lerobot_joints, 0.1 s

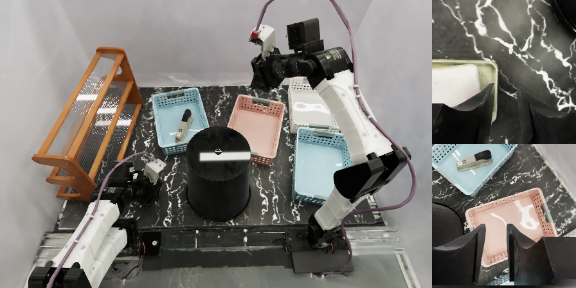R joints 20 94 114 -56 -23 -23, 375 -105 365, 56 62 -55, 79 -61 12, 27. L joints -4 39 15 -32 24 28, 166 239 36, 49 -42 -76, -63 -78 3, 26. Camera -199 21 864, 57 0 -82, -2 -100 -1
{"right_j1.pos": 19.8, "right_j2.pos": 94.0, "right_j3.pos": 114.4, "right_j4.pos": -55.8, "right_j5.pos": -22.9, "right_j6.pos": -23.1, "right_grip.pos": 30, "left_j1.pos": -4.3, "left_j2.pos": 39.1, "left_j3.pos": 15.3, "left_j4.pos": -32.3, "left_j5.pos": 23.6, "left_j6.pos": 28.0, "left_grip.pos": 28}

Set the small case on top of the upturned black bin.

{"right_j1.pos": 19.8, "right_j2.pos": 94.0, "right_j3.pos": 114.4, "right_j4.pos": -55.8, "right_j5.pos": -22.9, "right_j6.pos": -23.1, "right_grip.pos": 29, "left_j1.pos": -4.2, "left_j2.pos": 39.9, "left_j3.pos": 15.5, "left_j4.pos": -31.9, "left_j5.pos": 22.9, "left_j6.pos": 29.1, "left_grip.pos": 29}
